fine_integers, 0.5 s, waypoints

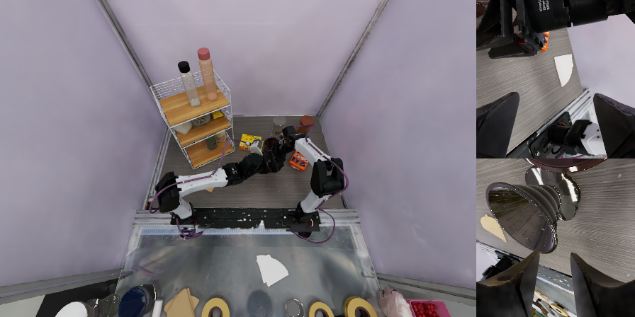R 303 -150 102, 14 48 -87, -30 -81 -50, 38. L 211 -140 235, 60 -71 -37, -29 -62 73, 86. Camera -155 16 951, 49 2 -87, 0 -100 -2
30341,-15031,10208,-25828,4487,-760,3850,21126,-14050,23494,20570,327,8803,8562

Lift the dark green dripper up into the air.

31784,-13051,6387,-25855,4554,-956,3768,21124,-14043,23480,20577,326,8801,8592
